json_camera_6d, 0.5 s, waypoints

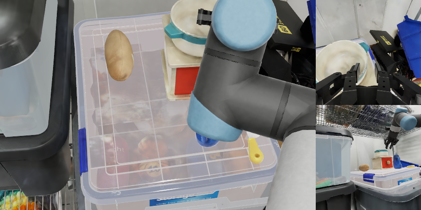R 140 -149 820, 13 -16 98, 98 15 -11, 30. Camera 999, 0 -62 -79
{"arm": {"position": [0.140, -0.149, 0.820], "rotation": [0.125, -0.977, -0.174, 0.984, 0.145, -0.107], "gripper": 0.030}}

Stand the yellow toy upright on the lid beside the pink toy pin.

{"arm": {"position": [0.165, -0.020, 0.763], "rotation": [0.110, -0.984, 0.144, 0.992, 0.099, -0.081], "gripper": 0.048}}
